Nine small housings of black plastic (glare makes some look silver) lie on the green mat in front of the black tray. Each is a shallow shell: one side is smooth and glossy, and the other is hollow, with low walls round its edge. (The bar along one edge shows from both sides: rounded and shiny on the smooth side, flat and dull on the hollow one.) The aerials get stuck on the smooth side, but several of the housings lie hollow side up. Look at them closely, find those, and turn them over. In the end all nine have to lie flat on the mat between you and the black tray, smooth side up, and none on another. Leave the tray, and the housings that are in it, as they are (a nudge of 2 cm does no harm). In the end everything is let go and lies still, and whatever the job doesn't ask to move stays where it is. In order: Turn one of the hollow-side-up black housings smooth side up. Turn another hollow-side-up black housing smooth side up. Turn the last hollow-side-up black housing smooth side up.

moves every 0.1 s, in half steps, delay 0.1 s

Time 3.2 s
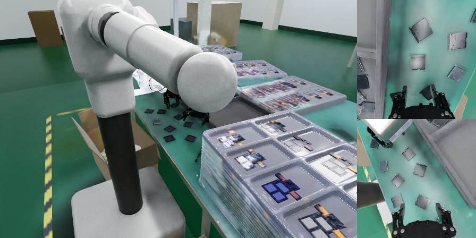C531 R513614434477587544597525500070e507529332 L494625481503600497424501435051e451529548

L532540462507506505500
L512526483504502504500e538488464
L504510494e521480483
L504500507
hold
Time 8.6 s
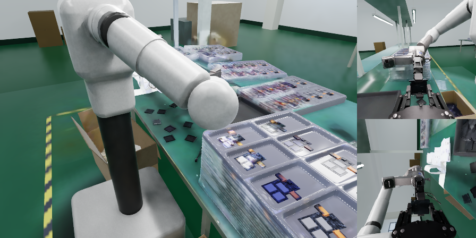C531 R492577475455509589504600492040e511543341 L493576473545491411411501454035e408531562

R498498501500500500493
R496498500500498500493
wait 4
L500500500500500500522
L500500500500500500522
R505500491496498496490 L497502508505496506515
R514502482488496490490 L494504519509492513500
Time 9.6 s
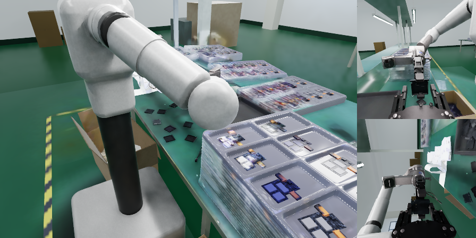C531 R491577474454510588505600491040e511542340 L492577473546494412411499454055e405529562

R526510467479494479490 L491510536519486524500
R534516456471490472490 L492520546526482534500
R547532450465488466490 L496530551529478537500
R553544449464488462490 L499542552531476540500
R558560451464488462490 L496554546535476543500
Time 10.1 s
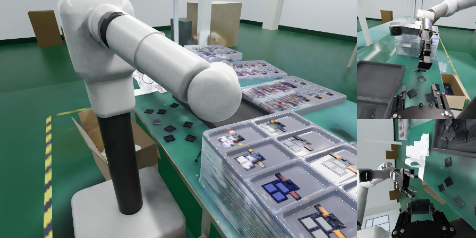C531 R497583464451540577527591469040e512537338 L491585483555526421421486440055e392523561

R558568456462488463490 L497558539535476543500
R555578462462488463490 L492564529534476541500
R548580467464486467490 L488570521534478541500
R543586470464486467490 L479572508533480544500
R543588474464486467490 L473572500533480544500
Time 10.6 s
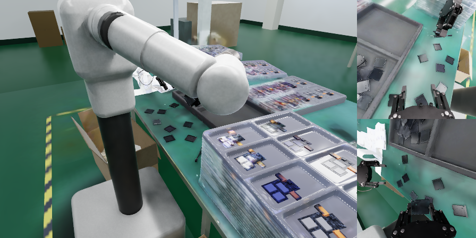C531 R512605452465581548561558446039e517537346 L487606493548574453448481417055e394522560

R535590476462484468490 L469572491533482544500e600526513
R532592480461484466490 L463574485533482544500e620540503
R522582487464486468490 L465566479530480543500
R517574489468488471490e529508573 L466562481531482545500
R511556495473488477490e526500567 L480548487527486536500
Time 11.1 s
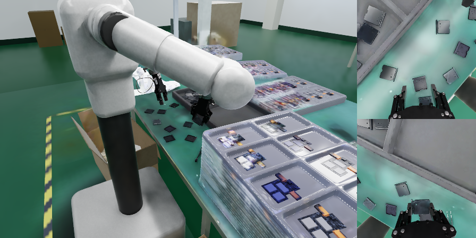C531 R519627447488598515579519442039e524542360 L478624492518597486474491404055e421528560

R509542496476490478490 L491538491523486529500
R506528499483494484490 L496526497518488522500
R499522498487494491490 L503518496512494514500
R503512496493498495490 L504508500505496506500
R502504499e506490508
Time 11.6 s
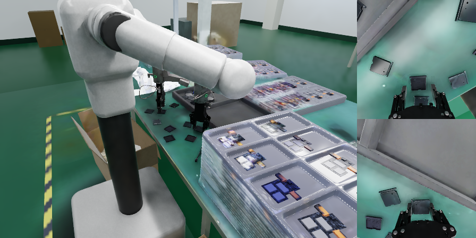C531 R520633447499600500584501446039e527543371 L476630491501600500482501402055e441532554

R504502498e504488503
hold
hold
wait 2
L498512501
L498522501
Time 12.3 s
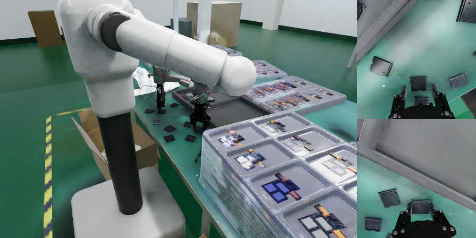C531 R521633447500600500584500445039e528542372 L477631491501600501483501402055e441533553

L496522500
L497516499
Re506484504 L499508498501502502472e509496496
Re506484504 L496502497501502502472e509494496
L500500500500500500482
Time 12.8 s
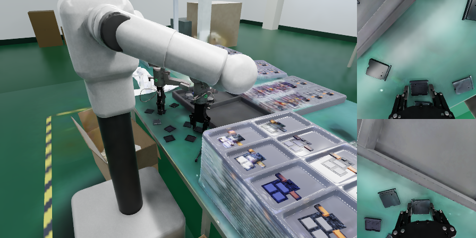C531 R521634446500600500584500445039e528541372 L476634491500600501482501402040e442534553

L500500500500500500492
L500500500500500500492
L500500500500500500493
R499498498500500500518 L499492498490498498490
R500498500500500500518 L501484497483496497490
R500490500500500500514 L503466501469490495490
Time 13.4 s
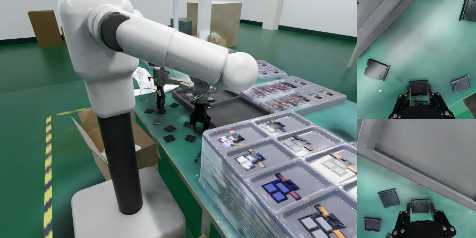C531 R521633447500600500584500445048e528540372 L476633491501600497483497402035e439533554

R500484500 L506452499456486493490
R501478502515492499500 L510432506451482491490
R501476502532484498500e483486426 L513420503446482491490
R489460501544478498500 L519412502444480490490
R479442503550472498500 L519408502445480492490
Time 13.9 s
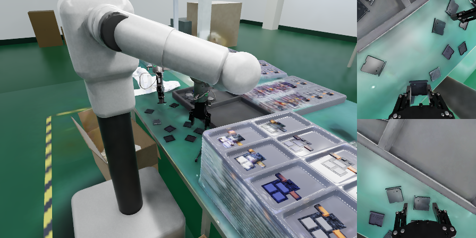C531 R520627449500598521590509457056e525536360 L478615488511586450494450413035e412527562

R473424509555472498500 L521408503445480492490
R465414511555472498500 L523410497445480492490
R461404515555472498500 L523416493445480492490
R459400520555472498500 L525418488443482493490
R459402525555472498500 L525426483444482494490
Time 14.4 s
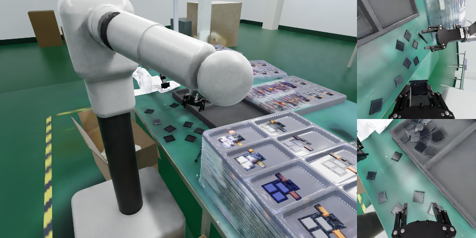C531 R510604455489575566598521492056e513530338 L484591484527548416499413450035e397526562

R457404530555472498500 L527432478444482494490
R455412536552472497500 L523450471448484494490e503530496
R452420539552470497500 L522466467451484495490e513538498
R456440542550472498500 L519478466458488496490
R459456544548474498500e524542531 L514488469467492496490
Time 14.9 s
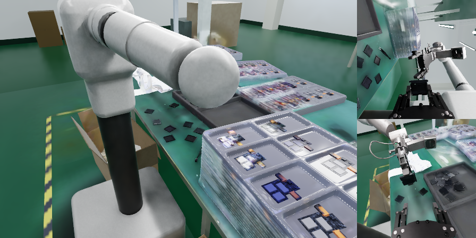C531 R499580466470535589595512528056e508529333 L491577477542505409497400493035e397531561

R464474540540476500500e528550538 L509496473475494499490
R471488537534482501500 L505502479482496500490
R481498529524488499500 L504502489491498500490
R486502522516490501500 L500502496
R494504510507494501475
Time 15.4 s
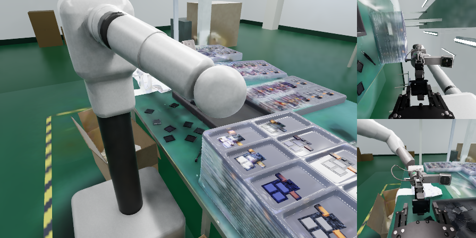C531 R492576474456510589590500544056e513537341 L492576473545492411496400507035e401536561

R497504504502498499475
R498502501500500500483
R497500499500500500493
R497500499500500500493
R498500501500500500493
L501500502500498500522
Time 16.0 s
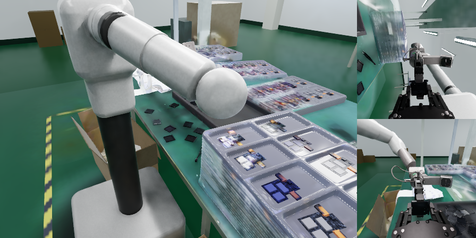C531 R492577475455509589589500545039e514538342 L492577473545492411496400507035e401536561

L501500502500500500522
R503502487490498494490 L493502512500500500515
R513504476481496489490 L489502523
R523514466468494476490 L490504543
R529528463457494468490 L491504554
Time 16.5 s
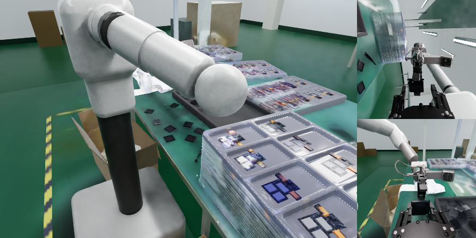C531 R493580470453526584588500548039e514535341 L491577477545492411496400507055e399535561

R523546473455492462490 L501502560
R516566483451492459490 L509500558
R504584498450490462490 L518498556
R493594508450488462490 L525498555
R488606517448488463490e558538618 L524496539
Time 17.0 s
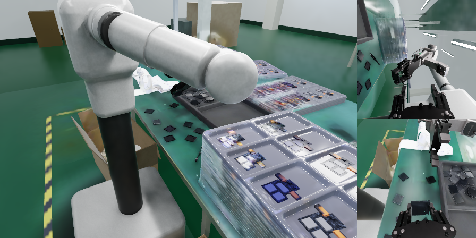C531 R496600465466575557583495556039e520533351 L493577491545492411496400507055e398533561

R486610522449488465490e554546645 L520496528
R481606525451488468490 L511498513
R482604522450488467490 L504498504
R489584519456490470490
R491566513463492474490
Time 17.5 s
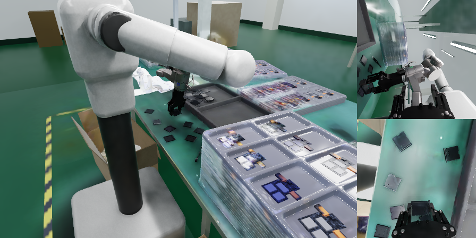C531 R494625469488598518577498563039e529540383 L495576495546492411496400507055e400533561

R499542507474494479490
R499526507482494486490
R504512504490498494490
R504504504
R504500500
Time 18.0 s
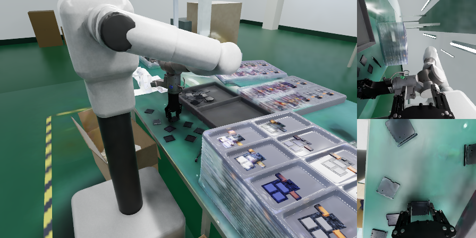C531 R493634470500600499574501567039e527541403 L495576495545492411496400507055e400533561

hold
hold
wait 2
R503500501502500499518
R503500501502500499518
R502492499500500500514
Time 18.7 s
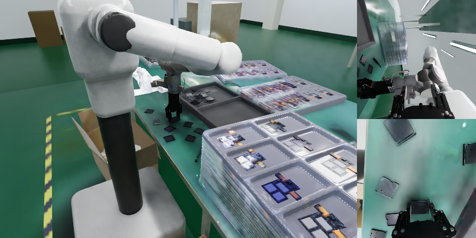C531 R493633470500600500574500567053e528540403 L495576495545492411496400507055e400533561

R500484500
R490476462500496500500
R478472424502494499500e523452455
R476490407500492500500
R480506410499490498500
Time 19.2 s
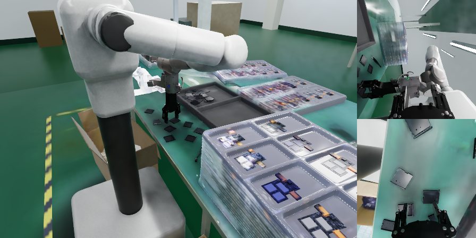C531 R490629461500600500573500569056e530536399 L495576495545492411496400507055e400533561

R487508446
R492504479
hold
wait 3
R500510500
R499522503
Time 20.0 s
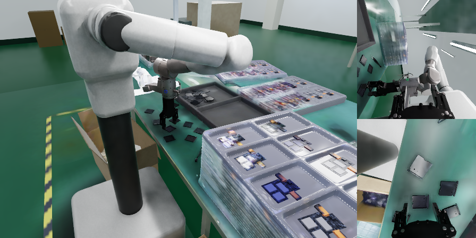C531 R488631452500600500570500571056e531535392 L495576495545492411496400507055e400533561

R501522502
R498514501
R498506501500500500474e501488511
R498502501500500500474e503486510
R504500503502500499483
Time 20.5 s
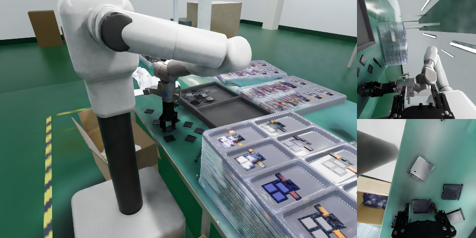C531 R488634451500600499570500571039e531536393 L495576495545492411496400507055e400533561

R501500502500500500492
R500500500500500500492
R501500502500500500492
R501488502512500505490
R499476503521500510490
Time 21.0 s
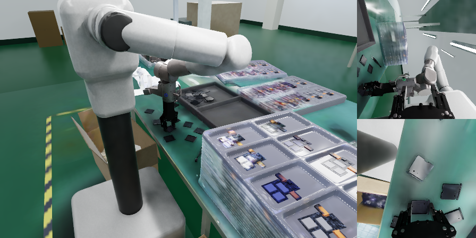C531 R487634452499600501570500571039e531534391 L495576495545492411496400507055e400533561

R509448500534502519490
R513422505546504526490e492434352
R529398504552506528490e468434326
R533386508554506529490
R536382514554508529490
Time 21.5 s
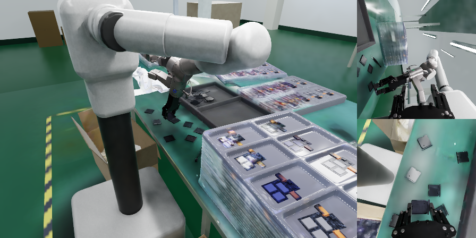C531 R488616455477590538571489569039e528524362 L495576495545492411496400507055e400533561

R536382518554508527490
R534386528556506528490 L494502492504500494500
R530390534557506530490 L488502481506500486500
R521412539554506529490 L480504463507498483500
R510428544553506530490 L475506450509498482500
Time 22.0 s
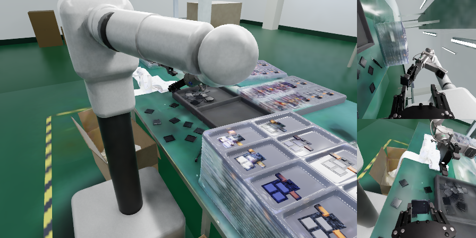C531 R494583464458544579579475556039e515523339 L494576491545492411487401503055e399534561

R499458543545504527490e516538523 L477506440508498485500
R489480541536502523490e524546535 L486504436505498488500
R483494533527500518490 L496502437505500491500
R484502526518500514490 L504500440505500491500
R492504515508500507490 L507498456504500494500
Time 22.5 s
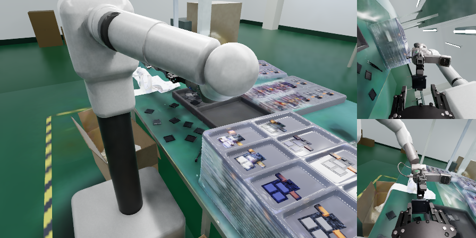C531 R493576473455512589585474546039e518530343 L492577477545492411476403496055e398535560

R496502504 L506498468503500496500
R500500500 L505500484501500497473
R500498500 L501500493500500500473
L502502499500500500482
L501502502500498500493
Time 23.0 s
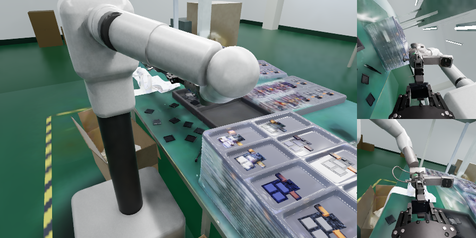C531 R492576474455509589585475546039e519531345 L493576472545492411473404495035e401536560

L501502502500498500493
L501502502500500500493
hold
hold
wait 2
R502500499500500500521
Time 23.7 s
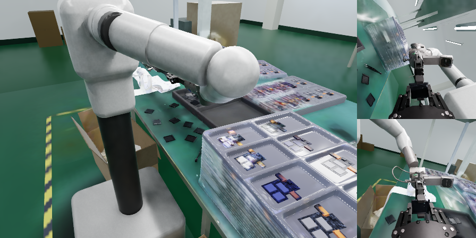C531 R492576474455509589585475546039e518531345 L493576472545492411473404495035e401536560

R502500499500500500521
R506502490493504499515 L495502507509504500490
R512502483485510501500 L489504514518508500490
R523508471473518504500 L486512529532514498490
R533514459462524505500 L481520538545518496490
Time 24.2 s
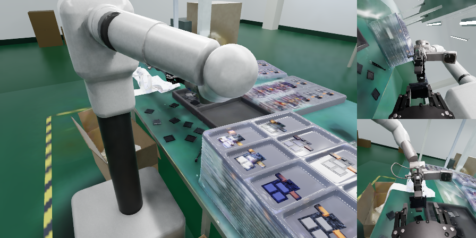C531 R495578470461519590589481542058e515528340 L490579474538504408473405484035e399534561

R545530451455528504500 L480532541553522494490
R552540448453530505500 L477542538557526494490
R552556448452532506500 L477556531560526495490
R548564448450532507500 L479564526560526495490
R539570447449532505500 L478572515557528494490
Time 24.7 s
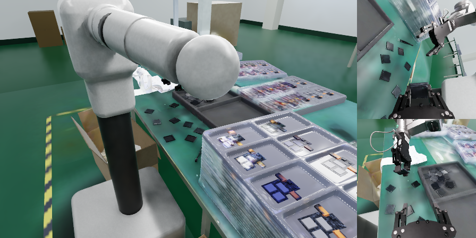C531 R508592457483557580598502519058e507524331 L483594484519551416462425446035e400529562

R534574447451530504500 L479576508557530494490
R519578448452530506500 L477582503558530496490
R511580450450530507500 L479584499559530498490e562524499
R496580451450528507500 L481584494557530499490e577530493
R490578453450528507500e546538553 L483582488555530498490
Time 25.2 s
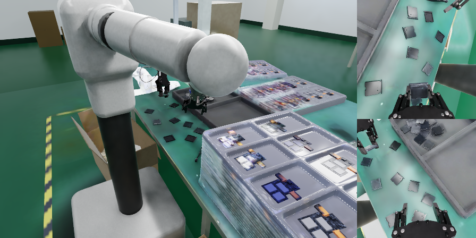C531 R514613441500588547599508485058e512525337 L479616488504588454443464426035e414532561

R482572460450528507500e549548567 L483574488552528497490
R478568469453528508500 L484566486547526499490
R480554478459522507500 L487552487538522501490e591524467
R488542488465518506500 L492542488533518499490e589502467
R495528498475512503500 L500528500526514498490
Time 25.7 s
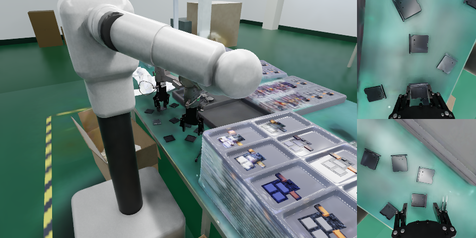C531 R511627433501599511592503460058e522533351 L477630487500599490430492429035e432539556

R496520502481508503500 L500520500518512500490
R498510501492504502500 L501510502511506499490e531486487
R502502504 Le518484496
R500500500
hold
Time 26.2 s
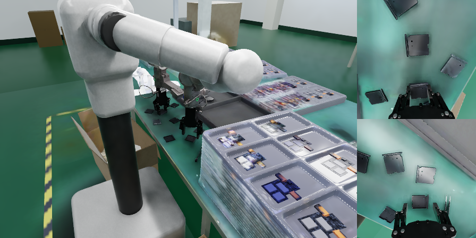C531 R510630433500600500589500455058e526536360 L477634488500600501426501433035e443537551

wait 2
R501512502498502501500
R502522504
R499522503 Le517470498
R496516500 Le522460496
R496508500500500500472 L500498504
